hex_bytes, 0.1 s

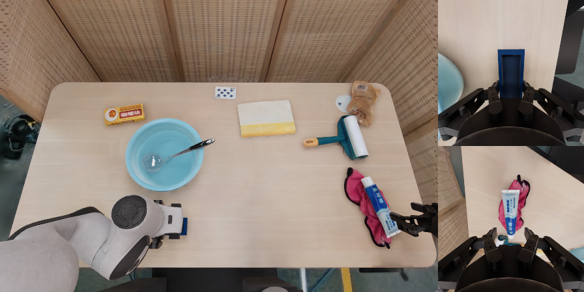R 537 763 108, -17 89 42, -93 0 -37, 66. L -181 862 76, 0 100 0, 0 0 -100, 50. Camera 899, 0 93 38, 100 0 0

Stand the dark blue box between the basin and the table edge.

8008008008008008003A38027FC832800800800E15
